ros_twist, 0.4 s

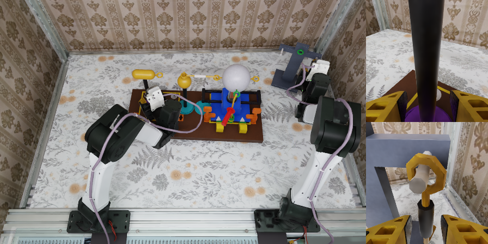R 521 -457 121, 93 -28 -22, -29 -96 0, 28. L 444 157 81, 86 48 -17, 49 -87 3, 40. Camera -171 2 959, 50 3 -87, 0 -100 -3

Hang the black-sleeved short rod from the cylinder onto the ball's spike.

right_twist: {linear: {x: 0.011, y: 0.026, z: 0.006}, angular: {x: -0.03, y: -0.02, z: 0.35}}
right_gripper: {position: 0.028}
left_twist: {linear: {x: -0.026, y: -0.005, z: 0.019}, angular: {x: 0.00, y: -0.02, z: 0.04}}
left_gripper: {position: 0.040}
